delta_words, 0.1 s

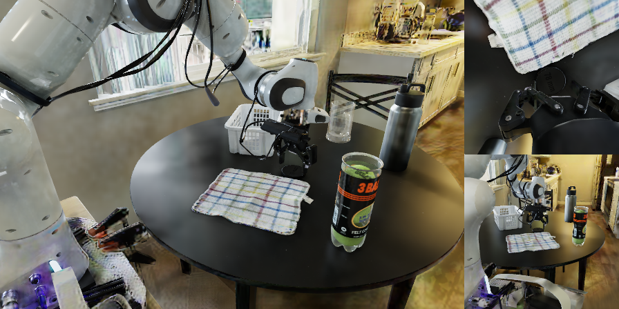R 188 474 819, -2 100 1, -68 -2 74, 88. Camera 490, -1 45 89, 100 2 0

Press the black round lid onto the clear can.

R right 2 down 1 near 4 tipnear 1 tipright 1 open 1
